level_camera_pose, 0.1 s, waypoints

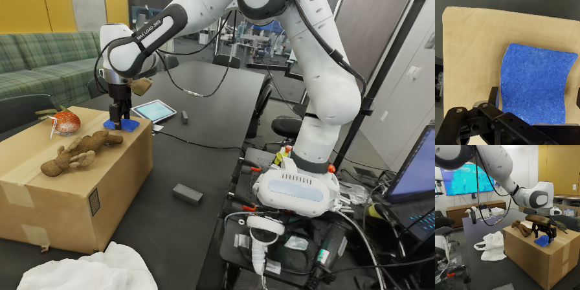R -314 413 746, 1 100 -2, 2 -2 -100, 84. Camera 685, 7 52 85, 99 -14 0
R422603436501600498502498400084

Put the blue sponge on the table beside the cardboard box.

R420604437501600500503499400085
